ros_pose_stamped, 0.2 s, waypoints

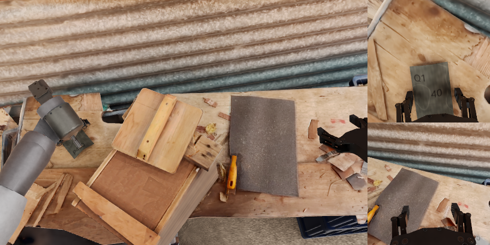R 468 -330 214, 78 21 -58, 28 -96 3, 72. L 584 302 15, 29 19 -94, 56 -83 0, 72. Camera 189 26 912, 41 -3 -91, -8 -100 0
right_pose: {position: {x: 0.4677, y: -0.3297, z: 0.2137}, orientation: {x: -0.880, y: -0.132, z: -0.453, w: 0.053}}
right_gripper: {position: 0.0724}
left_pose: {position: {x: 0.5844, y: 0.3016, z: 0.0146}, orientation: {x: -0.942, y: -0.287, z: -0.167, w: 0.050}}
left_gripper: {position: 0.0723}

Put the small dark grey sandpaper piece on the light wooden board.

left_pose: {position: {x: 0.5835, y: 0.3023, z: 0.0126}, orientation: {x: -0.942, y: -0.287, z: -0.166, w: 0.050}}
left_gripper: {position: 0.0667}
